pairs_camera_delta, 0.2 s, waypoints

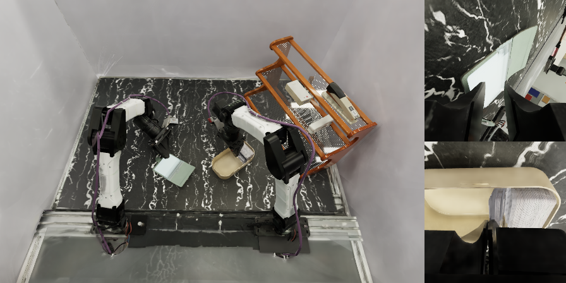R 95 47 984, 1 50 86, 80 -52 30, 1. L -194 55 1012, 66 67 34, 55 -14 -82, 23. Camera 931, 1 -51 -86

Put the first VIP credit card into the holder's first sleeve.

R: position x=+1 y=-2 z=-2 rotation rx=-5.9 ry=-6.8 rz=+2.1 grip=-1 | L: position x=-2 y=+2 z=+3 rotation rx=+0.7 ry=-0.2 rz=+1.1 grip=-1
